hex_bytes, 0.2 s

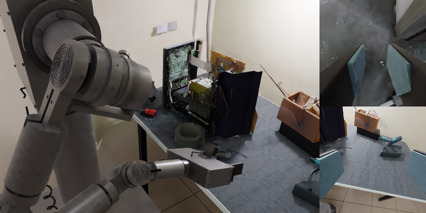R 178 556 569, 78 38 49, 60 -26 -75, 82. L -46 722 1183, 37 89 28, 63 -2 -77, 27. Camera 768, 0 55 84, 100 0 0

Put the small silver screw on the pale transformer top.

80080080080080080000079086D8B489C62D69BACD
